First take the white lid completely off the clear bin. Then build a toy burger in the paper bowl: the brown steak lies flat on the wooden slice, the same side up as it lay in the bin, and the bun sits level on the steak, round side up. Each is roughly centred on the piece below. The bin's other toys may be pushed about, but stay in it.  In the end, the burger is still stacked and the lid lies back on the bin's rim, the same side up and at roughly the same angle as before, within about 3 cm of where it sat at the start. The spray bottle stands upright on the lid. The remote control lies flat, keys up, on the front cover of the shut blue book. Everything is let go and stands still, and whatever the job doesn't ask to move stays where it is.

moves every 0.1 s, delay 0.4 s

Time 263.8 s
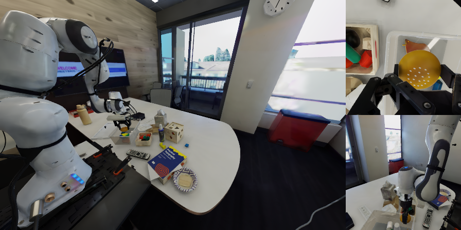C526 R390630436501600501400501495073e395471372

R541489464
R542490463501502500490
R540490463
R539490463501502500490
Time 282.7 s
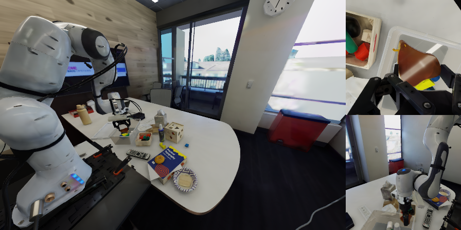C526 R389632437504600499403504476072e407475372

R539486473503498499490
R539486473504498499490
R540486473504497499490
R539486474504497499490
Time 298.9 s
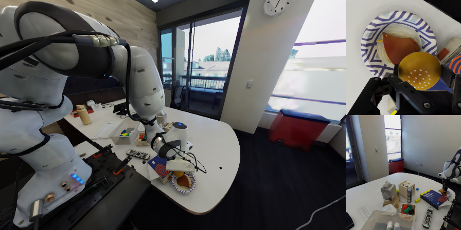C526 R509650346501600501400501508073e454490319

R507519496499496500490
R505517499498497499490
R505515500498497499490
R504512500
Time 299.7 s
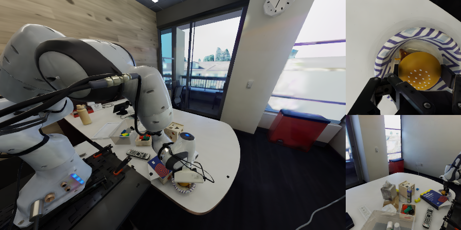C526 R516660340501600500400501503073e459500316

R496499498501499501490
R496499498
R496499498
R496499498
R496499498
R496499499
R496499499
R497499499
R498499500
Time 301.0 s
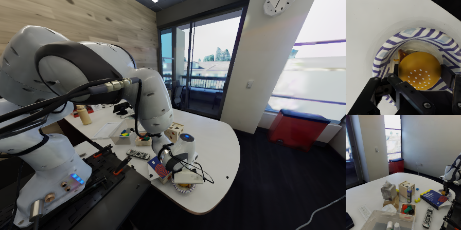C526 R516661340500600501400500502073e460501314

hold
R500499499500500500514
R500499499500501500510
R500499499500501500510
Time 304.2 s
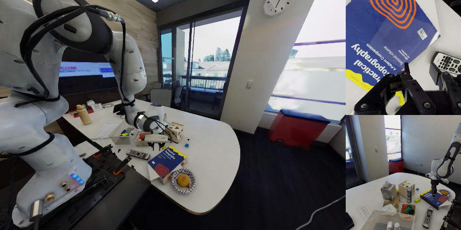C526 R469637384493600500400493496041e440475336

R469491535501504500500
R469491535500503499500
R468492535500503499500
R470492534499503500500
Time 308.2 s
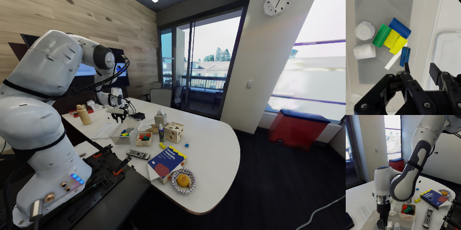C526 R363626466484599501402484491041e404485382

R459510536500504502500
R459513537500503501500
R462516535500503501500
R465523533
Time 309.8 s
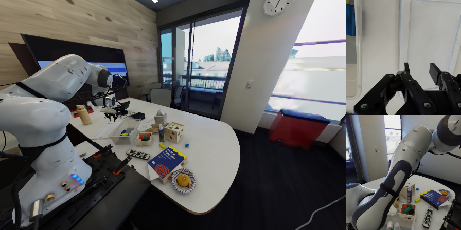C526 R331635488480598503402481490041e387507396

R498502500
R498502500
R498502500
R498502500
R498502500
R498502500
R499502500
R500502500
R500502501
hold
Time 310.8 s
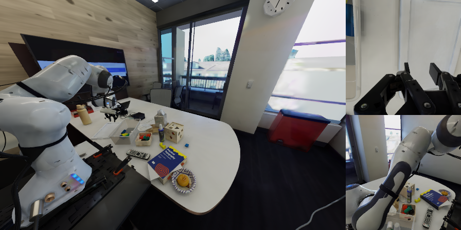C526 R331636488480598503402481490041e387508397

hold
hold
hold
hold
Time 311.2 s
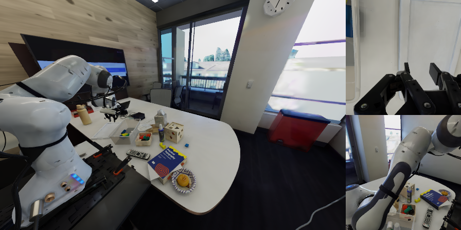C526 R331637488480598503402481491041e386508397

hold
R500509507
R500517514500500499500
R499530520
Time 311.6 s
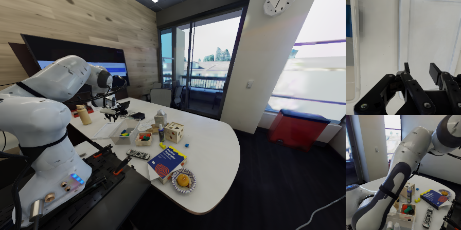C526 R331637488480598503402481491041e386509397

R498541524
R497545524499501500500
R498549521
R499548518
R499544515
R500534512
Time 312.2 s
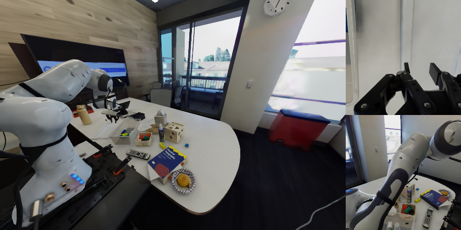C526 R331643492481598504402482493041e383515399

R500528510
R501524508
R502521506
R503517505500498500500
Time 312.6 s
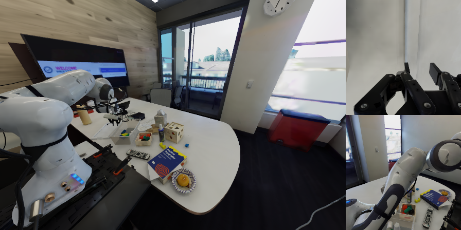C526 R330656496481598504402482495041e380528400

R503515504
R503514503
R503513502
R503510501
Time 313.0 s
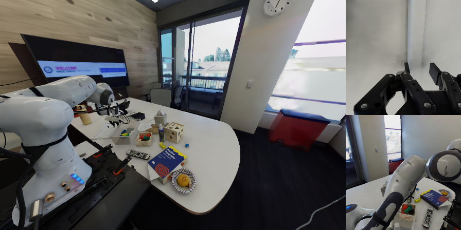C526 R330662497481598505402482495041e378536400

R503507499499498501500
R504506497
R503504495498499502500
R504504495
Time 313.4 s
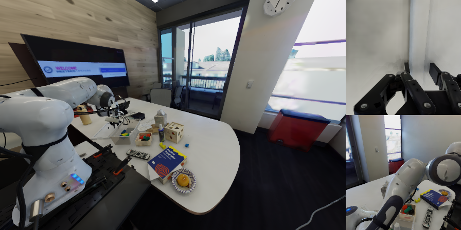C526 R330665498481598505402482495041e378539400

R504504495
R504505495
R504505495
R504505495
R504505496
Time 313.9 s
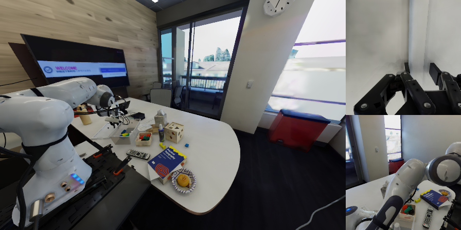C526 R329665498481598505402481495041e378539400

R504505496
R504505496
R503505496
R502505496
R502505496
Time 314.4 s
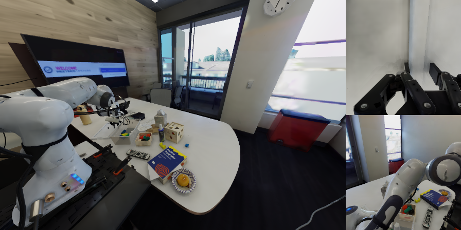C526 R329665498480598505402481494041e378539400

R501505496
R501505496
R501505496
R501505496
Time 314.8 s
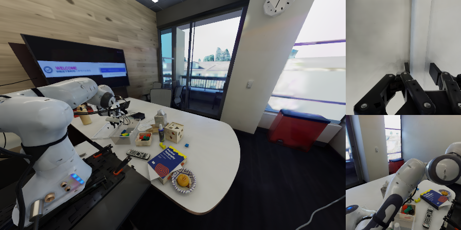C526 R330665498479598504402479494041e379539400

R501505496
R501505496
R501505496
R501503496
R501502496
R501502496499500499460
R501502496499500499460
R501502496499500499461
R499499496499500499471
R498499496499500499476
R497499496499500499476
R497499496499500499476
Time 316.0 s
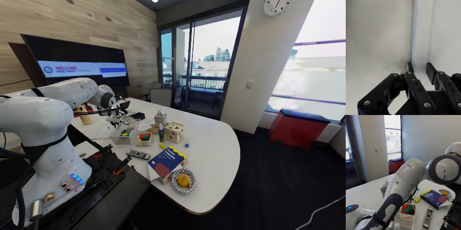C526 R331665498479598504402479494027e379539400

R497499496
R498499496
R497499496
R498499496
R498499496
R498499497
R498499497
R498499497
R498499497
R498499498
R498499499
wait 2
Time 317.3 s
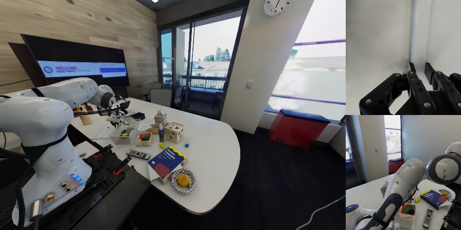C526 R331665497479598503402480494024e379539400

R501499502
R501499502
R502499502
R502499502
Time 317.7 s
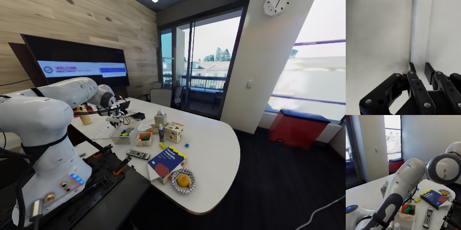C526 R330665496480598502402480493023e379539400

R502491500
R503483497
R502470498500501501490
R501457500
R502437503501495502490
R505422502501490501490
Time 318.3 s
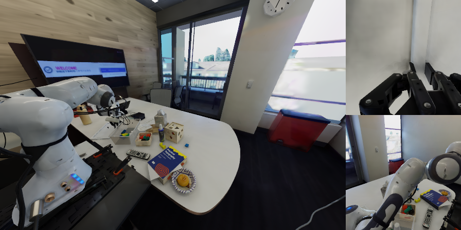C526 R330665496480598502402480494023e379537400

R511415501501486501490
R517413500501483501490
R524425500501483502490
R529437500500484502490
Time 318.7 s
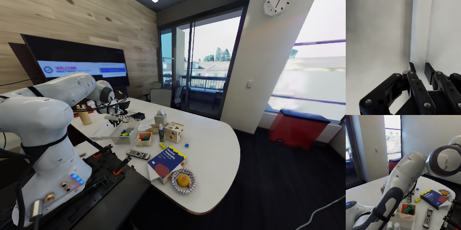C526 R331656495481598501402481494023e380529400

R534453505501485503490
R536463510501485503490
R536468514502486504490
R537476517502487504490
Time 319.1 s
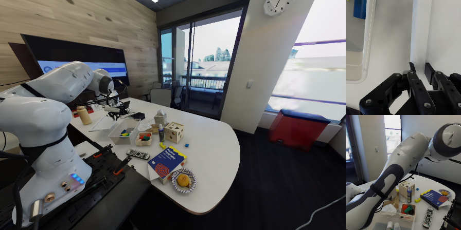C526 R336635496482598499403482482023e385515399

R539481520502487504490
R537485521502488505490
R538487521503489505490
R538489522503489505490
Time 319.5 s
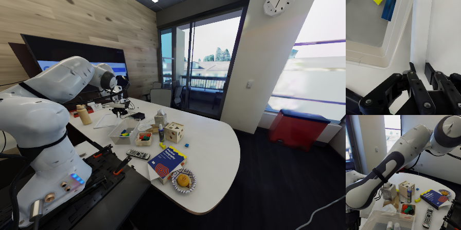C526 R348626497482598496406482471023e392509397

R539490522503489505490
R540492523503489505490
R542493523503489505490
R543494523503490505490
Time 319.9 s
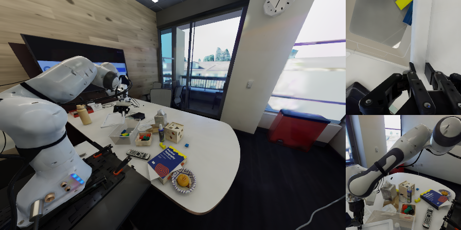C526 R360624498483598494409482464023e396509396

R544496523503490504490
R546497523503489503490
R533498522504491503490
R535502521504491502490
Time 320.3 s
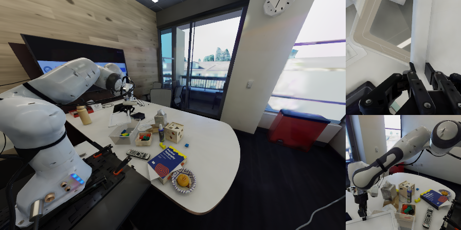C526 R375623500483598492413481455023e401512396

R538507521503490502490
R531505519503492501490
R524513521505493500490
R515519521506494499490
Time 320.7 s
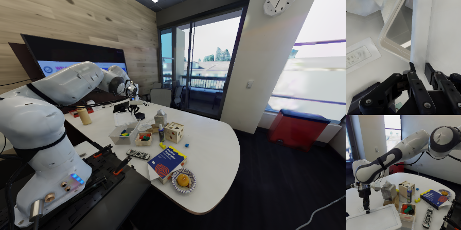C526 R387623502482598490416480449023e404516396

R511516519505495499490
R509517519505496499490
R510516518505497499490
R511515517505497499490
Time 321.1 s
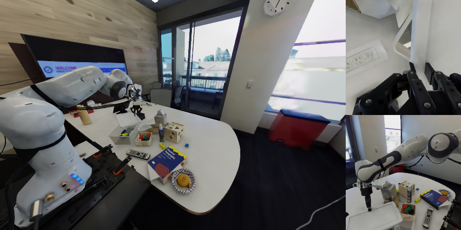C526 R393626504482598489419479445023e405522397

R512513516505497499490
R512511516505497499490
R512509516505497499490
R512505516505498499490
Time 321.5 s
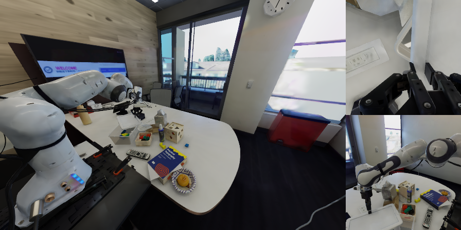C526 R393632504482598489421479443023e403528398

R511501514505498499490
R510500510504498500490
R509498508503498500490
R508497506503499501490
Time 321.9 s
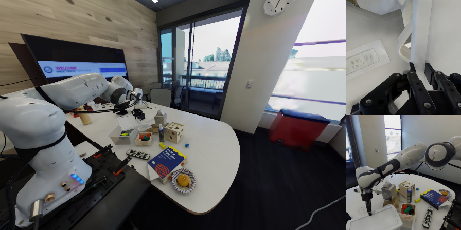C526 R393636505482598489421479443023e402531399

R508497506503499501490
R508497506503499501490
R508497506503499501490
R508497506503499501490
R507497506503499501490
R506497505
R503498504
R500499502
hold
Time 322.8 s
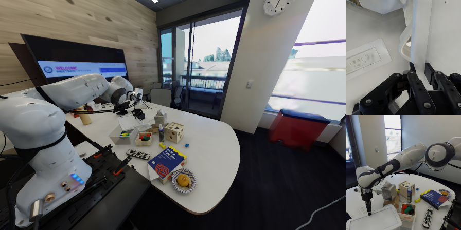C526 R393636505482598490421479443023e402532399

R498501500
hold
hold
hold
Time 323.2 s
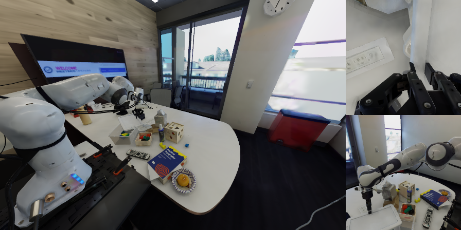C526 R395635507481598492421480442023e404532398

hold
R501501501500500499522
R501501501500500499522
R501500501500500499522
R501500501500500500516
R499490497499500500508
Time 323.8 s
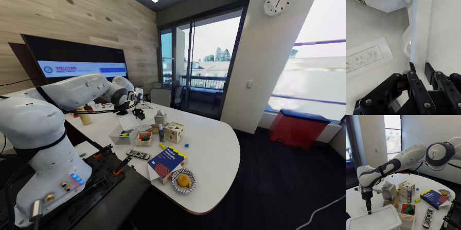C526 R394635507481598492422480441023e404532398

R498480494498501501500
R503466492498507500500
R508455489499513499500
R518456479498519498500
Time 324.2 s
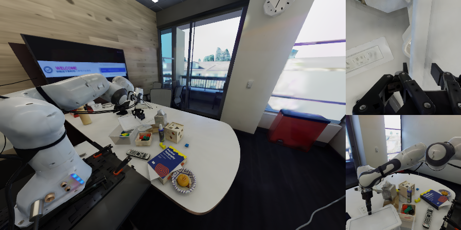C526 R395635507481598492422480441046e404531398

R525460469498522498500
R519474469497517499500
R521481463496517499526
R522485461496518499526
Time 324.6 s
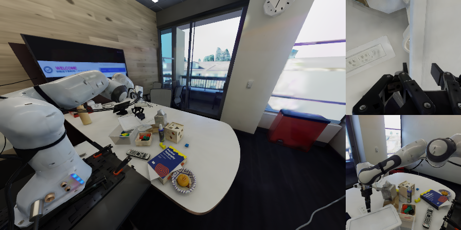C526 R396628508482598494418482446046e406525397

R527487458497520499524
R531487456498521499515
R532486456498521499507
R532487455498521499500
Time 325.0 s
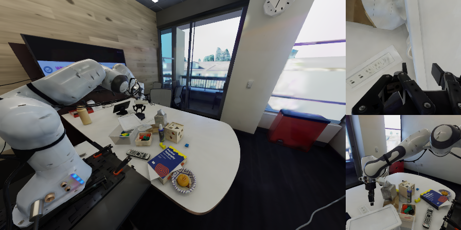C526 R403621504484599497411484458048e412513393

R531487455497521498500
R529488457498521498500
R529488458498521499500
R529488458498521499500
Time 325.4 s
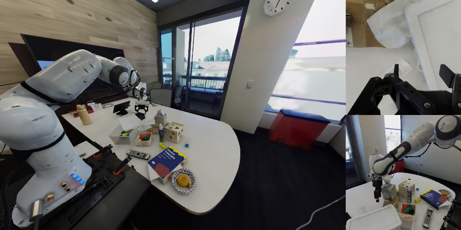C526 R415619494486599499404486477072e417502387

R529488459499520499500
R530488460499520499500
R529488460499521499500
R528489462499520499500
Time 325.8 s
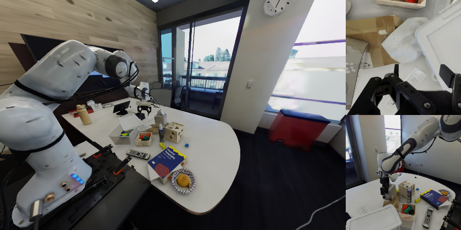C526 R426618484489599500401489495072e420493381

R528489462499521499500
R528489462499521499500
R527489464499520499500
R528488464500520499500
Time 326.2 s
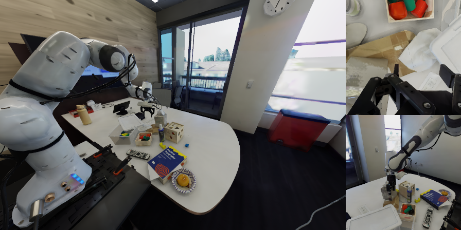C526 R435617475491600500401491510072e422488376

R528488464500521499500
R527489465500520499500
R527489464500521499500
R528489465500521499500
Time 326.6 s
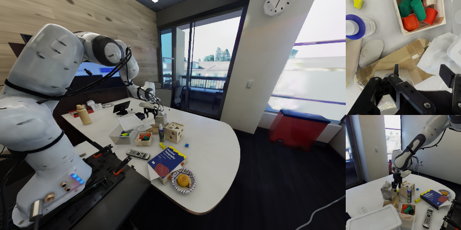C526 R448615464495600501404495529072e422482371

R526490466500520500500
R524490469500519500500
R520491473500517500500
R515491478501515500500
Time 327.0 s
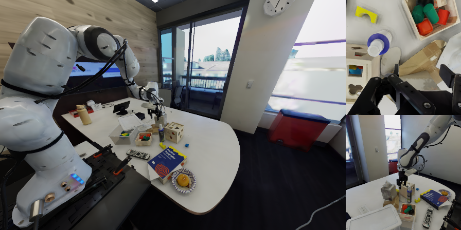C526 R459614455498600501411498546072e423478366

R510492482501513500500
R507492485501511501500
R503493489501509501500
R502493491501508501500
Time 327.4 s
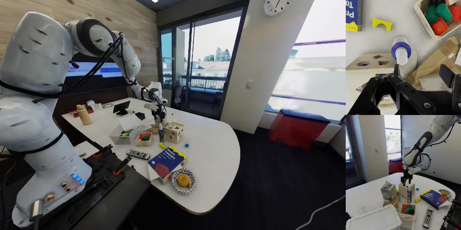C526 R467613447500600500418500558072e423476363

R501494492501508501500
R501494492501508501500
R500494493501507502500
R498495496501505502500
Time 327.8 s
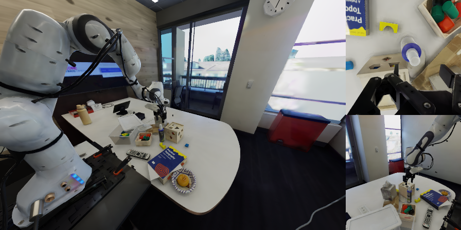C526 R472612442501600500424501565072e423475361

R497496499500504502500
R496497501500503502500
R496498503
R496498503
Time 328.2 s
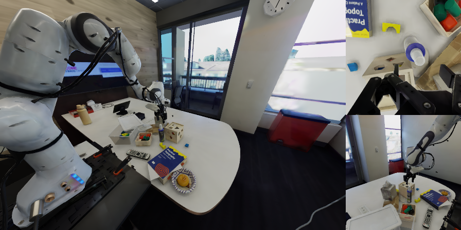C526 R474612440502600500426501567072e423474361

R496498503
R496498503
R496498503
R496498502
R496498502
R497498501
R498499500
hold
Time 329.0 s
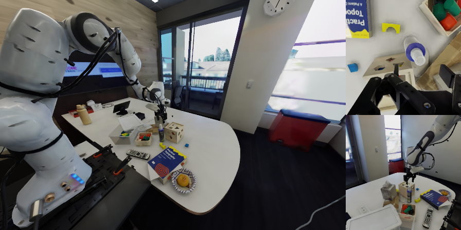C526 R474612441501600501427501568072e423474361

hold
hold
R502509502499499499500
R504519504499499498500
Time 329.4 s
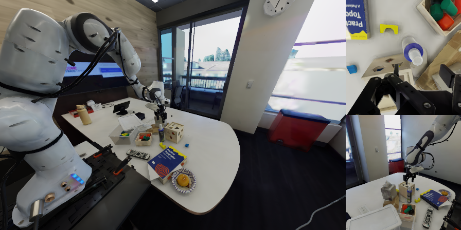C526 R473611441500600500428500569072e423474361

R505534504
R506547505
R508552505500499497500
R509556505501499496500
R509556505501499496500
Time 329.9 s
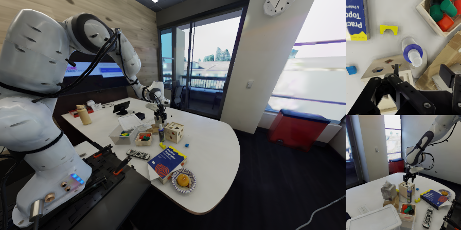C526 R473613441500600500428500570072e424475362

R509549504501498496500
R509539505501498496500
R509529505501498496500
R509518504501498497460
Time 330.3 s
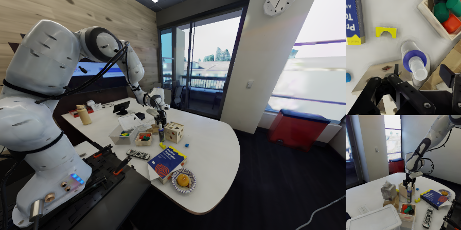C526 R472626441499600499429500570072e427482367

R508511504501498497460
R506509501500498497460
R505509500500498497460
R504509499500498497460
